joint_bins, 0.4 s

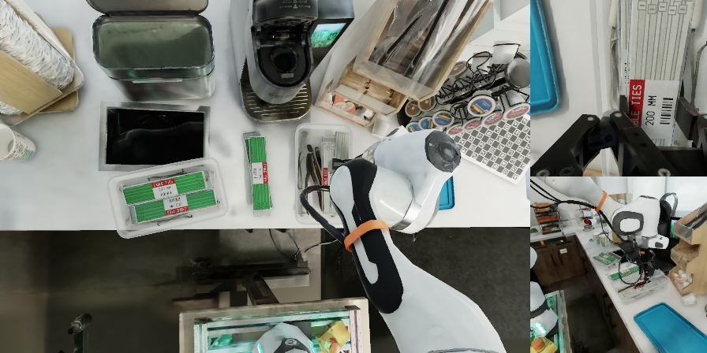R joints -18 3 2 -128 5 131 -14, 510 -127 105, 0 7 -100, 10 99 7, 48. Camera 447 205 891, 6 -16 -98, -2 -99 16

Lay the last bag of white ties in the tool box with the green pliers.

137 132 135 124 128 138 139 25
